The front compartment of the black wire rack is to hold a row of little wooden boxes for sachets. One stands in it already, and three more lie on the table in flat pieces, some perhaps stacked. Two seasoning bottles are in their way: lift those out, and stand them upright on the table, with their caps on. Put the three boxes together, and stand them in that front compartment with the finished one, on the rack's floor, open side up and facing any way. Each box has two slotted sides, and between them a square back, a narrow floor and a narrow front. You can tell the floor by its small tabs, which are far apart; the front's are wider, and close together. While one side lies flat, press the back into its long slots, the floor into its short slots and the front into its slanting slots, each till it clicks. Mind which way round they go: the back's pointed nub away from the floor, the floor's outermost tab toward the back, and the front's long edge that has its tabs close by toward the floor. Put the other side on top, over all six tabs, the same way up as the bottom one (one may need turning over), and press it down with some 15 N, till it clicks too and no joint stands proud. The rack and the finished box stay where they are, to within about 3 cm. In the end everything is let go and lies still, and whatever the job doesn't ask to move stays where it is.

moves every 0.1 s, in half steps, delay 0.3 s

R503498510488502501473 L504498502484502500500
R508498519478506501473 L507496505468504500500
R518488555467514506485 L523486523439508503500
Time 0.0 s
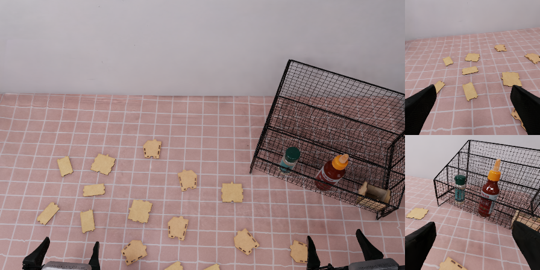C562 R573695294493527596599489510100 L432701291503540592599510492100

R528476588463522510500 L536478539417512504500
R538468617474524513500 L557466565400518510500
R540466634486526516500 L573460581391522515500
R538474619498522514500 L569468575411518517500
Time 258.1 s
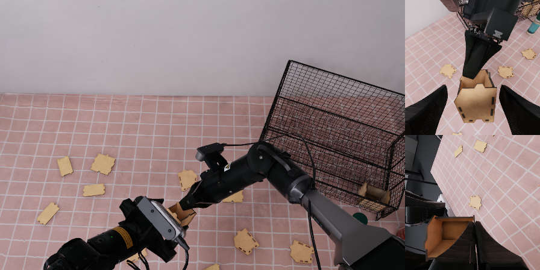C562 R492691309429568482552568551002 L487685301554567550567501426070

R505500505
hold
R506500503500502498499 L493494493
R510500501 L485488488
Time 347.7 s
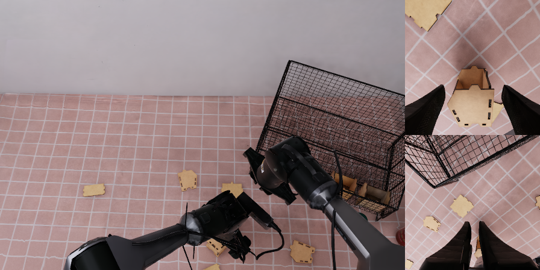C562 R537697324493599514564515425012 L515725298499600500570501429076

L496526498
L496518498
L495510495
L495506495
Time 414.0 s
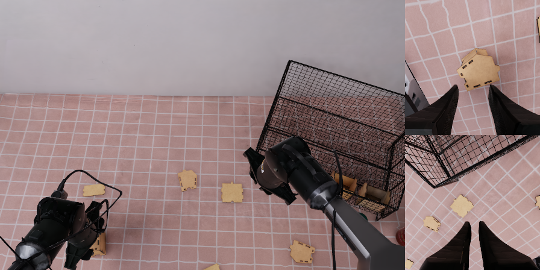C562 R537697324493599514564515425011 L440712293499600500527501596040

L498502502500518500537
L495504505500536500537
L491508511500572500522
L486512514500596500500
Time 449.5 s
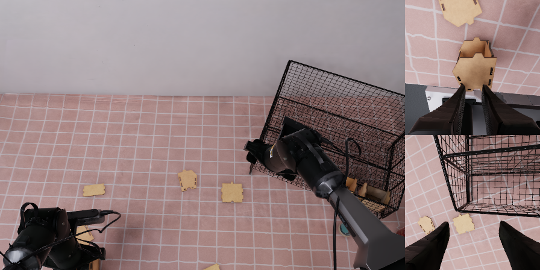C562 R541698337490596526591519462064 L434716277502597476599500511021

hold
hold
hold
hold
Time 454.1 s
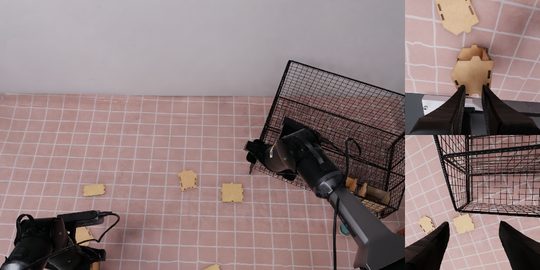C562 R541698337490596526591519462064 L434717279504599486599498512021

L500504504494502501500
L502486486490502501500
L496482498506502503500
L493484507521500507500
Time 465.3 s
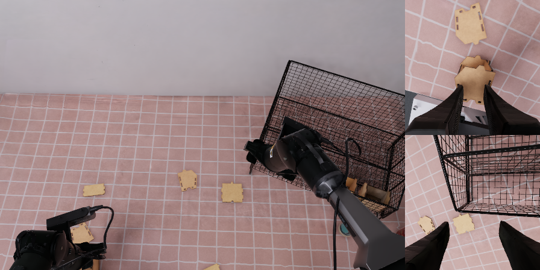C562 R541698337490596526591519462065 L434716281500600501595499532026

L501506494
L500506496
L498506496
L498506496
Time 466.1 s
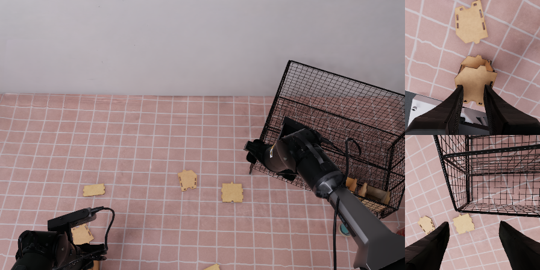C562 R541698337490596526591519462065 L434717281500600500595500532026

L498504496
L500504496
L500504496
L498504496
L498504496
L499516492494500501500
L497526490491500505500
L495540487489500509500
L494554485486500512500
L495550495487500510500
L496550503487500508500
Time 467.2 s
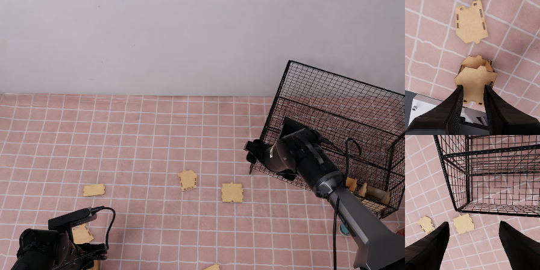C562 R541698337490596526591519462065 L434717281498600499595502532026

L497550512487500506500
L498550520487500505500
L498550518494500503500
L498550518
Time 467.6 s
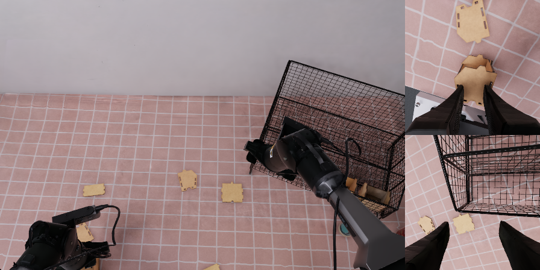C562 R541698337490596526591519462065 L434717281494600493595508532025

L495552505507500507500
L495552493513500512500
L494552483517500512500
L491552473519500512500
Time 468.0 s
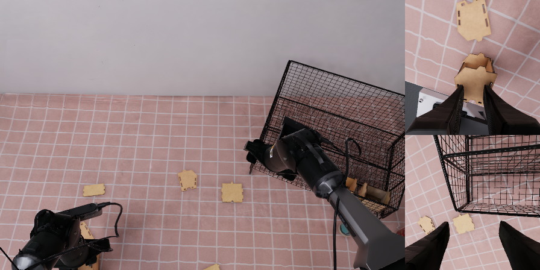C562 R541698337490596526591519462065 L434717282493599488594511531025

L491552473511500507500
L491552473
L492554469493500493500
L490556463488500484500
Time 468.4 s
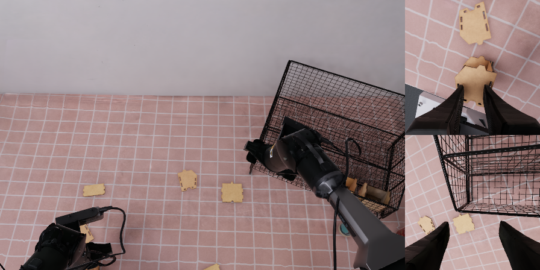C562 R541698337490596526591519462065 L434717281487599500594512532025

L491558459489500474500
L492558453489500471500
L494558451491500475500
L494558449492500479500
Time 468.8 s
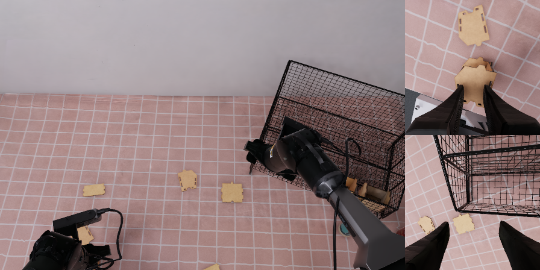C562 R541698337490596526591519462065 L434717281494600504595504532025

L496558453487500488500
L495558457483500494500
L493556473478498495500
L491554489474498495500
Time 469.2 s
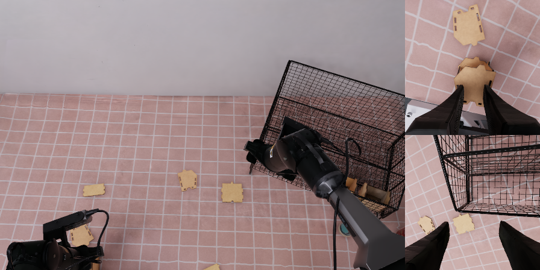C562 R541698337490596526591519462065 L433717281507599509594491532025

L488552499474500495500
L487552510481500494500
L489552505488500497500
L490554499496500502500
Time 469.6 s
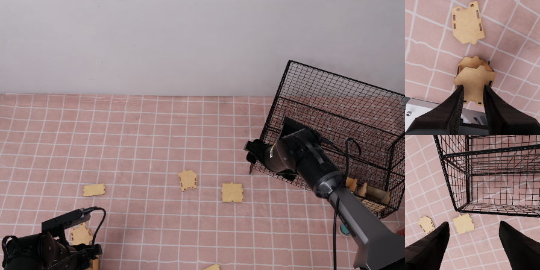C562 R541698337490596526591519462065 L433717281510599500594490533025

L494556479503500506500
L497558459507500511500
L498558453509500511500
L498560447503502508500
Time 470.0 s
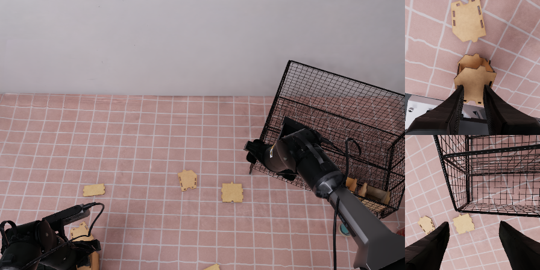C562 R541698337490596526591519462065 L433717282512599496594490533025

L498560449493502509500
L496560451485502508500
L495558455480500516500
L495558459479500520500
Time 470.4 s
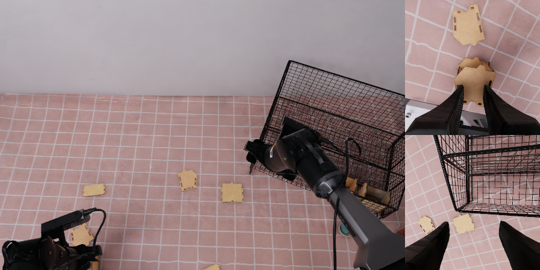C562 R541698337490596526591519462065 L433717281507599509594491532025

L494552465480500516500
L494544469483498510500
L498514486484498502500
L500484502484498496500
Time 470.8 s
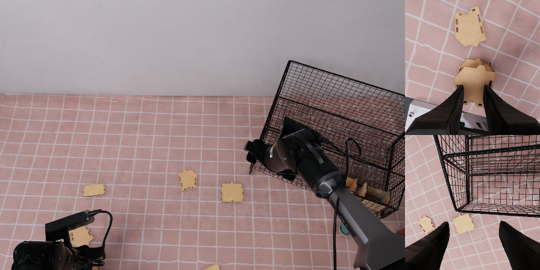C562 R541698337490596526591519462065 L433717281500600508595497532025

L498478504486512496500
L496476500490524497500
L500480500496534498540
L504486502498536498540
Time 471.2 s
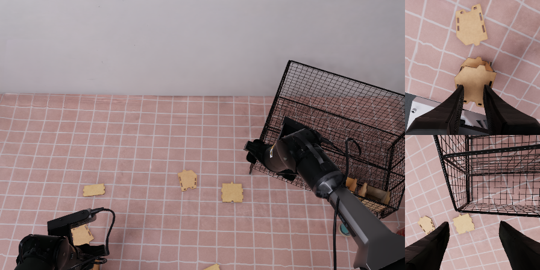C562 R541698337490596526591519462065 L433717281499600501595501531025

L504490502498524498529
L504492502500512496509
L504494502
L506494503
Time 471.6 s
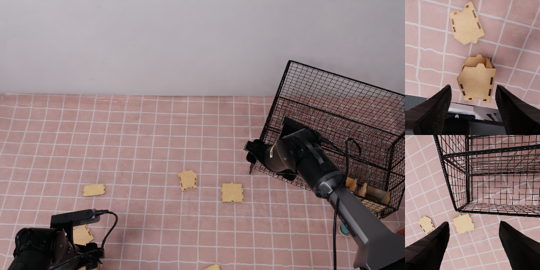C562 R541698337490596526591519462065 L432715281498600499599502513066

L506494503
L506494503
L504494500
L502496500
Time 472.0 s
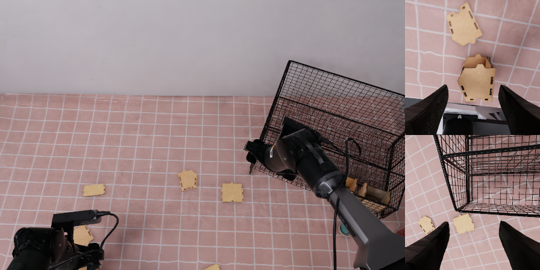C562 R541698337490596526591519462065 L432715281499600499599501511067

hold
hold
hold
hold
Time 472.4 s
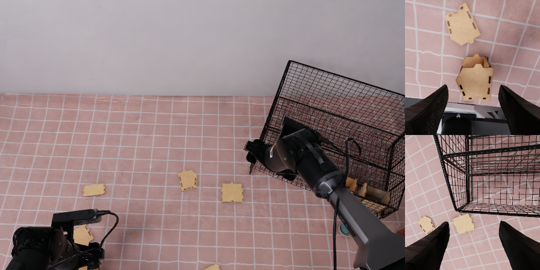C562 R541698337490596526591519462065 L433715282500600499599500512067

R477500487502486500460 L500492500500498500460
R455500474506474501460 L498484500498496500460
R415498449512452501460 L496482498496480498460
R380496429518434502475 L497486494493466495473
R363492419522424503488 L497492492491450493486
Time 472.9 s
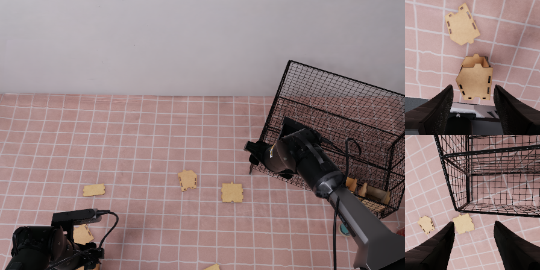C562 R539699336490596526592519466032 L433714282500600498599500512034

R359492416524422505500 L499498492489442491500
R357492414528422505500 L499502492487434490500
R354492412529420508500 L499506490485430488500
R354492412529422510500 L499506490485430488500
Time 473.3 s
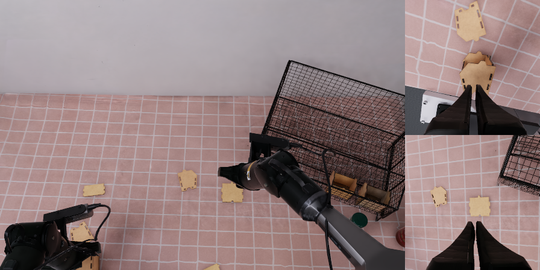C562 R519699324479594528598521505004 L432712281504600495594498534004

R357490414529426510500 L499506490485430488500
R359494414527430509500 L499506490485432488500
R361500415527434509500 L499508488483434488500
R359498416529436512500 L499508488483434488500
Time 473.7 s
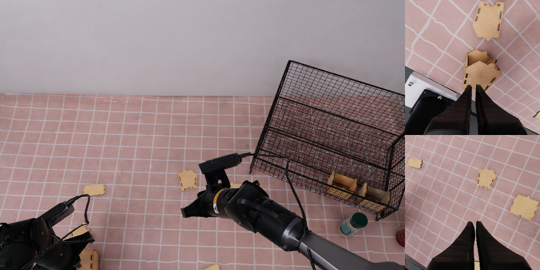C562 R496697310462588529585521549004 L432712280513599492574496567004

R357494418528438516500 L500508486483436488500
R355492416530440518500 L502510486485444490500
R357492416530444518500 L504510484485454492500
R367496421528450518500 L504508486489472495500
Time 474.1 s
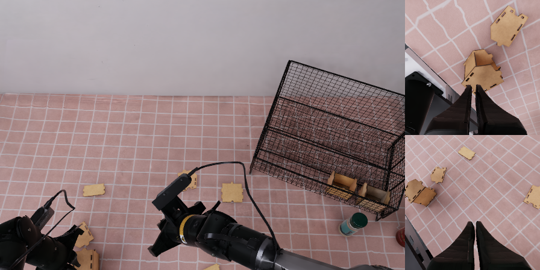C562 R477698298450583525564516575004 L431712280520598493549496587004

R376498429526456519500 L503508488491486495500
R405510456518472514500 L503508488494494497500
R428520477511484509500 L505508491494496497500
R448528494505494507500 L505508491494498497500
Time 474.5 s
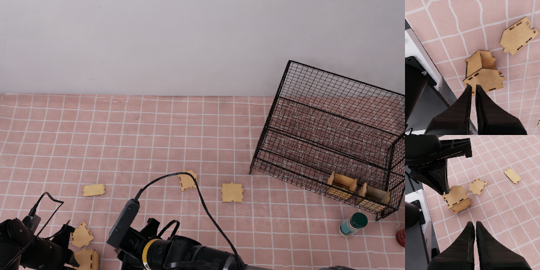C562 R453698284435574519534506594004 L431712279525597494528499596004

R457530503503496504500 L503506490
R459528505 L503506492
R459528505 L501504494
R466522502
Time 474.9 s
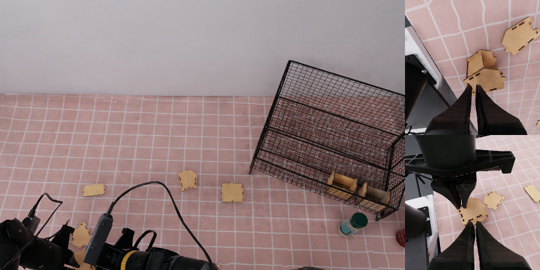C562 R443704282432571517528504596004 L431713278526596493527500596004

R472516501
R480506500
R486498498
R490496497
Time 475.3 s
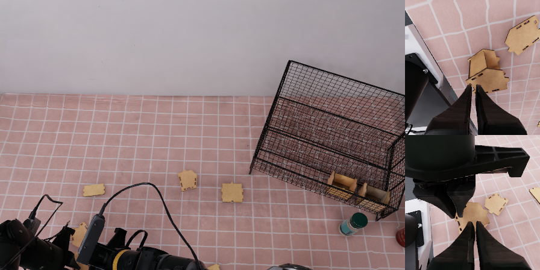C562 R439708283432572517527503596004 L431713278527596492527501596004

R492494497
R492494497
R493494495
R492496497
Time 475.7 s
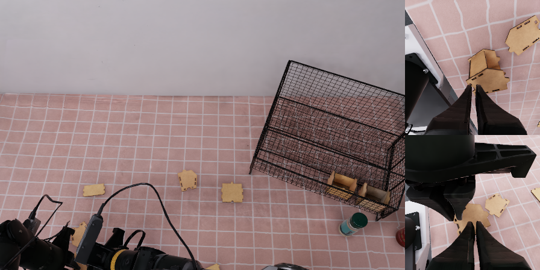C562 R438709284432571517527503596004 L431713278527596491527501596004

R494498497
hold
hold
hold
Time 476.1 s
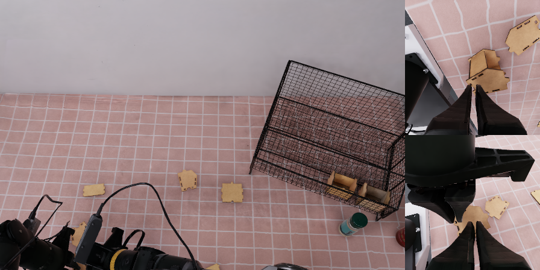C562 R437709284431570517527503596004 L431713278527596491527501596004

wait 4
R498504502 L504502500
R494510501 L506506501
R490518503 L510510501
R488524503 L512514501504500502500
R490522501 L509514505
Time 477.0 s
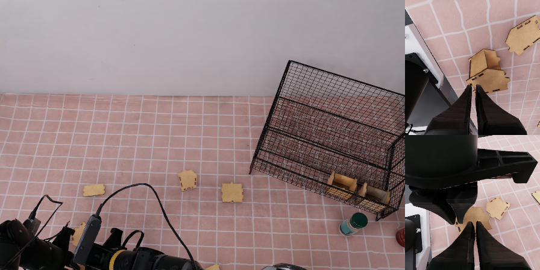C562 R437709283431570517527503596004 L432713277527596491527502596004

R492518501 L505512507506500503500
R496514500 L501510510506500503500
R498510502 L499510510506500503500
R500510500 L497510512506500503500
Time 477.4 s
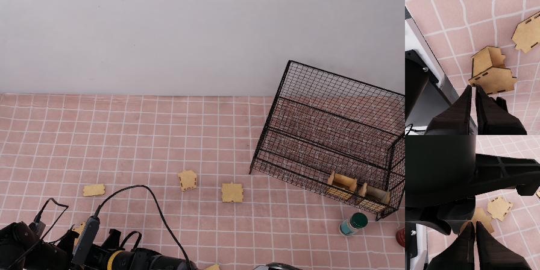C562 R435713284431570517526503596004 L433715276527596490527503596004

R502512500500500498500 L494510513507500505500
R506514499498500496500 L494510513507500505500
R508516499 L492510513505500505500
R508514499499500494500 L492510513505500505500
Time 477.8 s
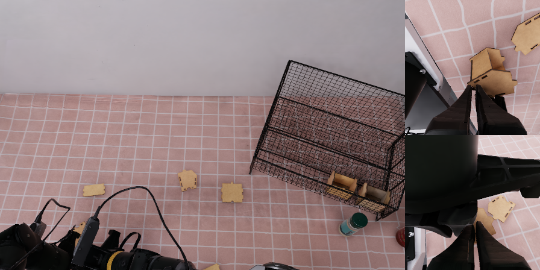C562 R435714284431570517527503596004 L433716276527596491527502596004

R508516499499500494500 L494508513507500505500
R508514499499500494500 L494508513507500505500
R508512499 L494508513507500505500
R508508499 L494508513507500505500
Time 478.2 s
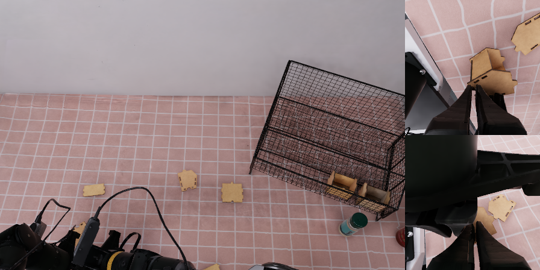C562 R435715284431570517527503596004 L433717276527596491527502596004

R508508499 L492508513507500505500
R508508499 L494508513507500505500
R506506499 L494508513507500505500
R506504499 L494508513507500505500
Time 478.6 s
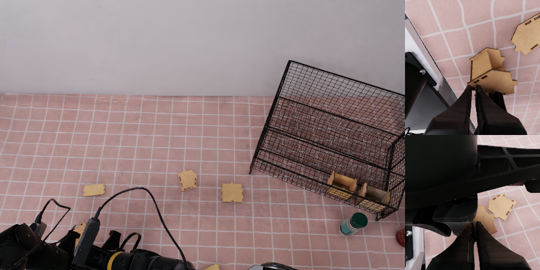C562 R435716284432571517527503596004 L433717276527596491527502596004

R504504500 L494508513507500505500
R504504500 L492508513507500505500
R504504500 L494508513507500505500
R504504500 L494508513507500505500
R504504500 L492508513507500505500
R504504500 L492508513507500505500
R502502500 L494508513507500505500
R502502498 L494508513507500505500
R502502498 L494508513507500505500
L492508513507500505500
L494508513507500505500
L494508513507500505500
R508514499498500496500 L492508513507500505500
R515528496499500492500 L492508513507500505500
R525552493496500481500 L492510515507500505500
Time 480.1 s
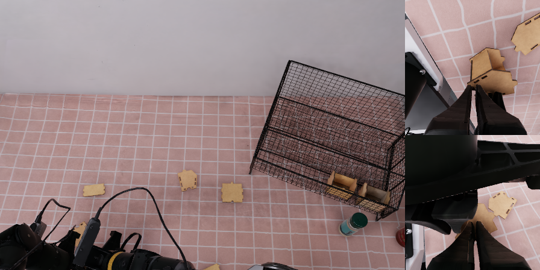C562 R436716283432572516527503596004 L433717276527596491527502596004

R537574490493500475500 L492512517507498505500
R558608483490500463500 L487516521511498507500
R581644478486500448500 L483522526513498510500
R613682469482500431500 L476528531516496514500
R642716461478498417500 L471534537518496516500
R679750451474498402500 L465540542522496519500
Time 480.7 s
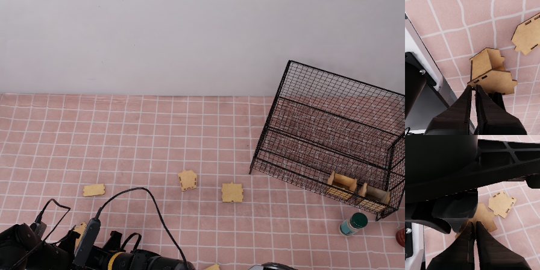C562 R436716283433572517527503596004 L433717276527596491527502596004

R719784440470498386500 L460546550526496521500
R740788432467498377500 L456552551525494523500
R763802427466500369500 L453556555525494523500
R761798427465500371500 L455556555525494523500
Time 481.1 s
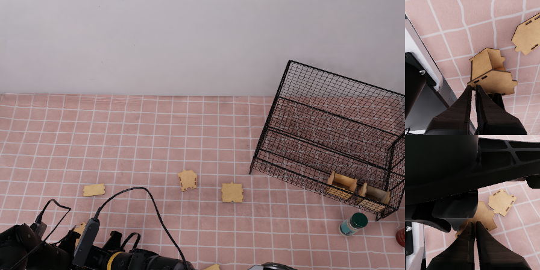C562 R436716283435574516526502596004 L433717276526596491527502596004

R760794429465500373500 L455556555525496523500
R760792431467500375500 L457556555523494523500
R758792429467500375500 L459556557519494523500
R758792429467500375500 L459556557517494524500
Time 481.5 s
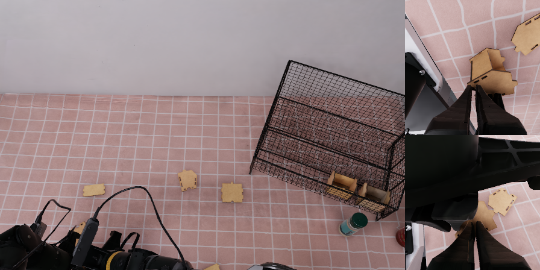C562 R436717283436575516526502596004 L433717276526596491527502596004

R760792429467500375500 L459556557515494522500
R760794429467500375500 L459558553520496521500
R760794429467500375500 L460558551524498519500
R760792431467500375500 L458558549528498519500
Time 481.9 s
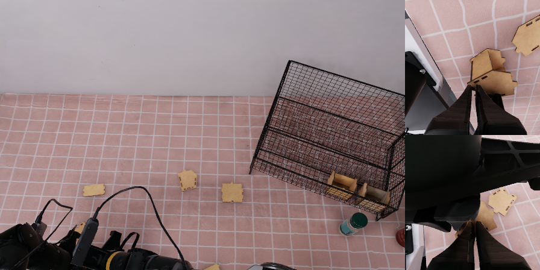C562 R436717283436575516526502596004 L433717276525596489525504597004

R760792429467500375500 L454556551532498518500
R760792429467500375500 L452556547536498518500
R760794429467500375500 L450556544536498520500
R760792431467500375500 L452556547530498522500
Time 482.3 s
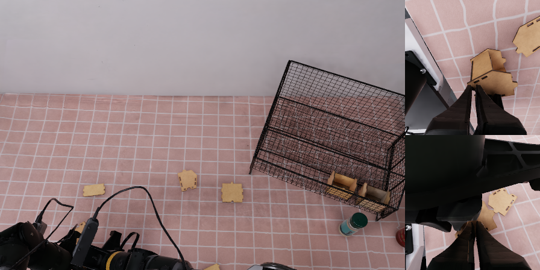C562 R436717283436575516526502596004 L433717276525596490525504597004

R760792431467500375500 L454556549523496523500
R760794429467500375500 L456556551517496524500
R758792429467500375500 L457556555513496524500
R758792429467500375500 L457556557511496524500
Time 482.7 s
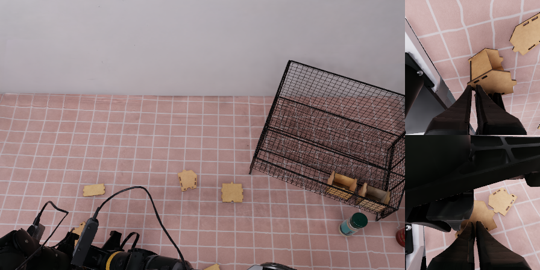C562 R436717283436575516526502596004 L433717276527596495525498597004

R760792431467500375500 L461556558511496524500
R760792431467500375500 L459558553515498522500
R760792431467500375500 L460558551522498521500
R758792429467500375500 L458558549526498519500
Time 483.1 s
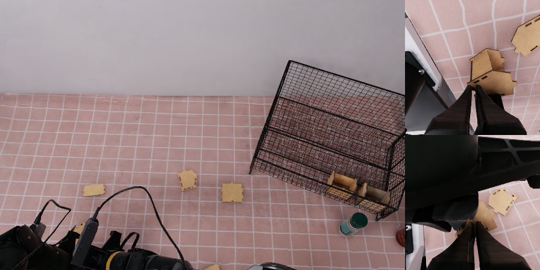C562 R436717283436575516526502596004 L433717276525596491524503597004

R758792429467500375500 L456558547530500518500
R758792429467500375500 L454556549534500518500
R760792431467500375500 L452556545536500520500
R760792431467500375500 L452556547530498522500
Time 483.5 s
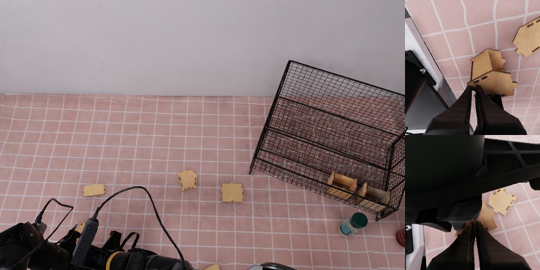C562 R436717283436575516526502596004 L433717276525596491524503597004

R760792429467500375500 L454556547523498523500
R746782433468500381500 L458554547519498523500
R733772438469500387500 L460550550515498522500
R692738449475500406500 L466542546514498518500
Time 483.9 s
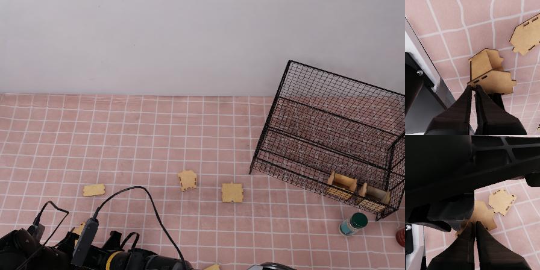C562 R436717283436575516526502596004 L433717276527596495524498597004

R650704458479500425500 L473534541514500516500
R611658469485500444500 L478526534513500512500
R569614480490500465500 L484518528511500509500
R538568488494500483500 L487510525509502507500
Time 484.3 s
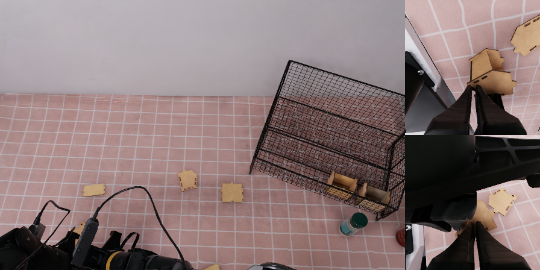C562 R436717283436575516526502596004 L433717276526596493524500597004

R508526497498500500500 L492506517505502505500
R498506500499500506500 L494506513506502503500
R488486503503500510500 L497504512506504503500
R490494501501500506500 L497504512506504503500
